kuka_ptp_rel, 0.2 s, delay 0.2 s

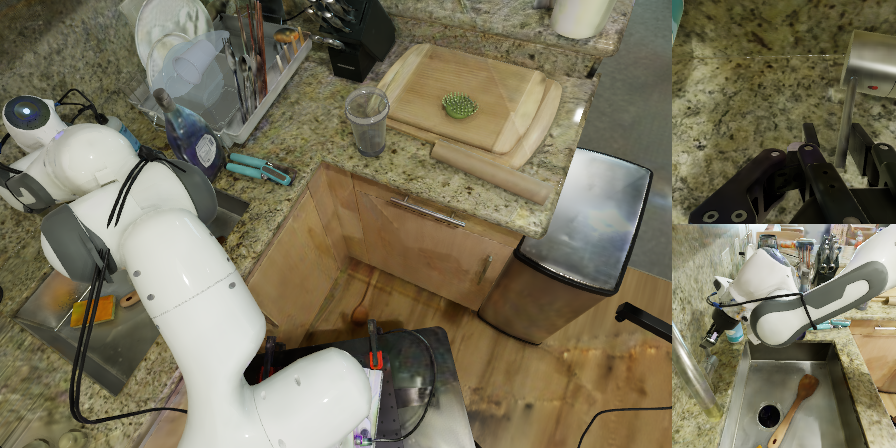R joints 22 56 25 -70 -13 162 -14, 684 598 282, 37 55 -75, -81 58 2, 30. Camera -30 -154 983, 49 7 -87, -12 -98 -15

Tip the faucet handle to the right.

PTP_REL {A1 0.01, A2 0.10, A3 -0.03, A4 0.05, A5 0.05, A6 0.08, A7 -0.08}
GRIP(29.9)
